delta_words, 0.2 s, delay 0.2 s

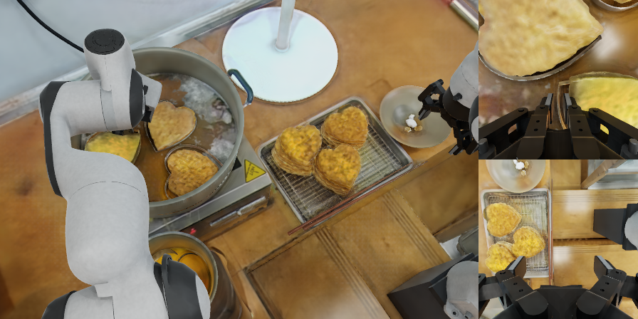R 404 756 384, 3 100 -3, 50 -4 -87, 85. L -273 922 492, -11 99 2, -18 0 -98, 14. Camera 1182, 0 92 40, 100 0 0

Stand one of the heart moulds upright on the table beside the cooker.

L up 1 away 2 tipaway 0 open 1
